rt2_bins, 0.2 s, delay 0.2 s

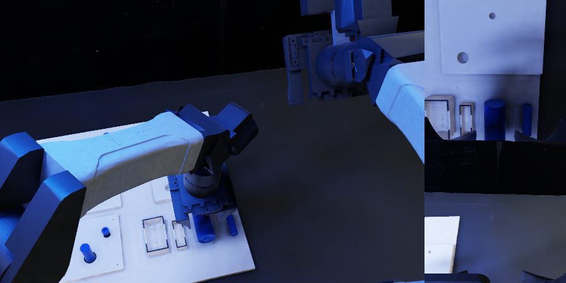R 337 -247 228, 74 2 -68, 2 -100 0, 74. L 229 -44 54, 25 2 -97, 5 -100 0, 52. Camera -122 5 725, 61 -11 -78, -18 -98 0

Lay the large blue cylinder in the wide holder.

0 128 128 128 128 128 128 0 128 128 126 128 128 128 75
